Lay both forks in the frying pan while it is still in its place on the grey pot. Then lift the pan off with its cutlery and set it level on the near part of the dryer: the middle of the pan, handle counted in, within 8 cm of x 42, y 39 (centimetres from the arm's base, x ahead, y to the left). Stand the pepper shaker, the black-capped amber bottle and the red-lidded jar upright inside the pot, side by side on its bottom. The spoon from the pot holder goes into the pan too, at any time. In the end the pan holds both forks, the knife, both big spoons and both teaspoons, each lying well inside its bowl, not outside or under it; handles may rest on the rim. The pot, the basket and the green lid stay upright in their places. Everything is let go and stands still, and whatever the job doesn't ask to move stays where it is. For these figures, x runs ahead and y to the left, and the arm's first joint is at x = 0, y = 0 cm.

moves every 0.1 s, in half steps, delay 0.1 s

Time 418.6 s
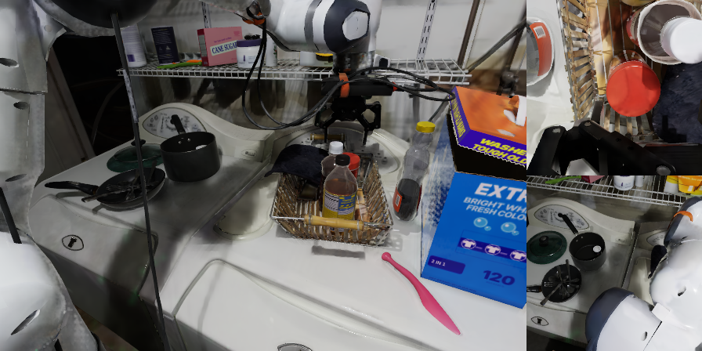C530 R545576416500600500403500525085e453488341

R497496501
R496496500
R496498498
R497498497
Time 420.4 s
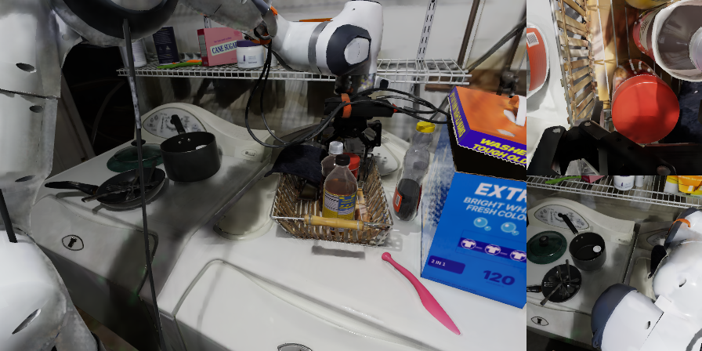C530 R546587415498600498403499525085e456491344

R513518506
R512514508
R512512508
R513512506503498497460
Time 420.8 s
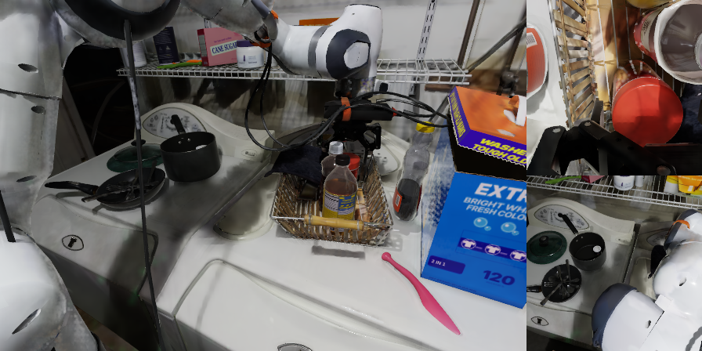C530 R546588415498600498403499525085e456491344

R513512506503498497460
R509512504503500497460
R506510505503500499460
R501506503501500498460
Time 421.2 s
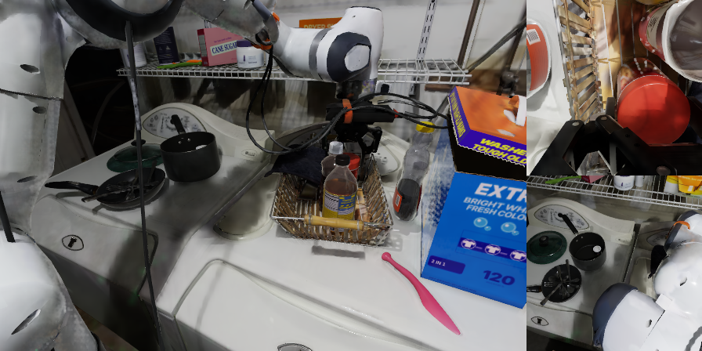C530 R548589415500600499403500525064e456491345

R501506503500500500460
R499506502500500500460
R499506502500500500460
R499506502
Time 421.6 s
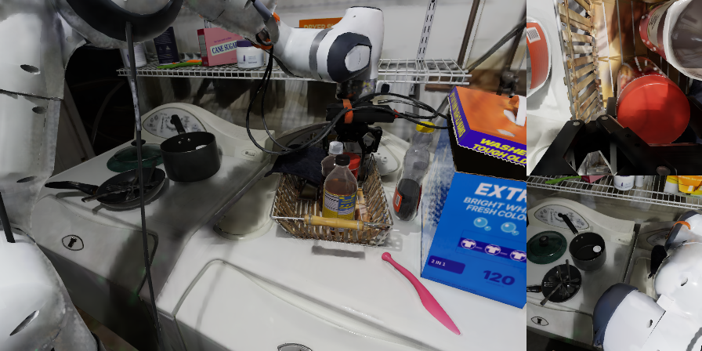C530 R548589416500600500403500525063e456491344

R499506502
R500506500
R500506500
R500490500
R498476499
R500448500
R500418500
R498404499
R494398495
R491418491
R491440490
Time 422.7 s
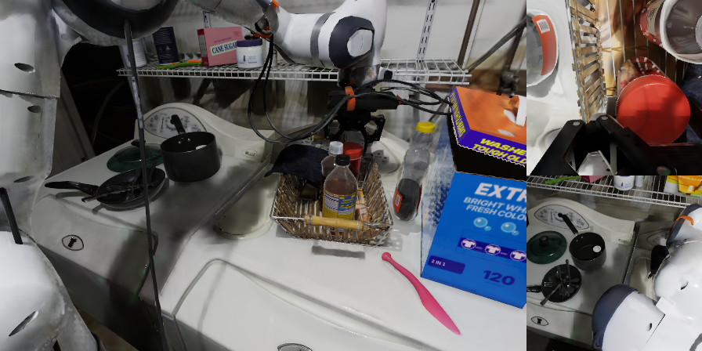C530 R549581417501600502403500524063e456490343

R491460490
R491470490495500502490
R491472490495500502490
R491472490495500502490
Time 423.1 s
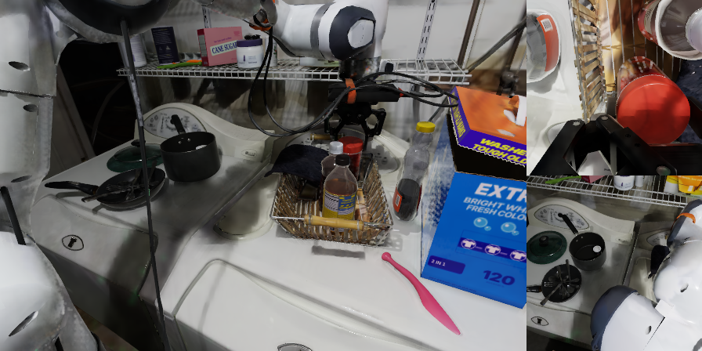C530 R549578417501600502403500524063e455490343

R493474490
R497478492
R499486493
R500496496
